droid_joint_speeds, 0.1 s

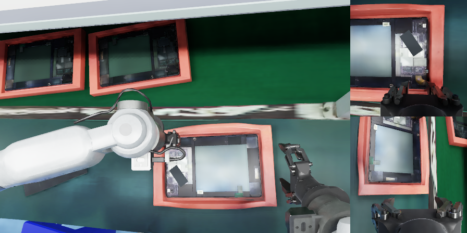R joints 70 48 -166 128 41 -3 23, 350 -269 118, 43 26 -87, 89 6 46, 89. L joints 1 -65 60 -93 33 -16 77, 393 14 49, -1 -4 -100, -6 100 -4, 38. Camera 315 -184 853, 19 22 -96, 4 -97 -22

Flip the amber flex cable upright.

[0.00, 0.00, 0.00, 0.00, 0.00, 0.00, 0.00, 0.00, -0.04, -0.02, 0.10, 0.04, -0.01, 0.03, -0.08, 0.59]
